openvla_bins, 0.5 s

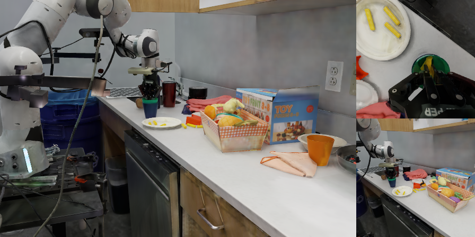R -138 -79 1610, -2 98 21, -85 -12 52, 12. Camera 372, 0 -97 -23

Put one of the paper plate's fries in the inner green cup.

128 128 128 129 129 129 78
